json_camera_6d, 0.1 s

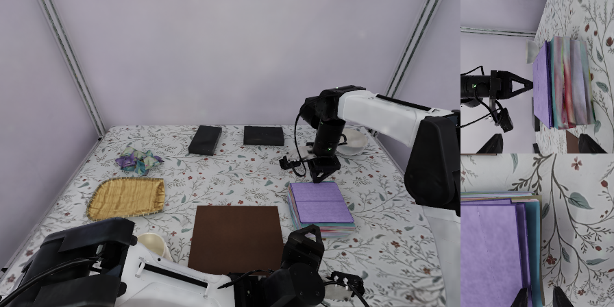R 247 68 688, 1 77 63, 0 -63 77, 19. L 177 191 517, 57 -37 73, -2 88 47, 62. Camera 578, -1 -77 -64
{"right": {"position": [0.247, 0.068, 0.688], "rotation": [-1.000, 0.009, 0.009, 0.002, -0.634, 0.773], "gripper": 0.019}, "left": {"position": [0.177, 0.191, 0.517], "rotation": [0.820, 0.284, -0.497, -0.022, 0.883, 0.469], "gripper": 0.062}}

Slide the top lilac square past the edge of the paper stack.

{"right": {"position": [0.247, 0.068, 0.688], "rotation": [-1.000, 0.009, 0.010, 0.002, -0.634, 0.773], "gripper": 0.062}, "left": {"position": [0.177, 0.191, 0.517], "rotation": [0.819, 0.285, -0.499, -0.021, 0.883, 0.469], "gripper": 0.062}}
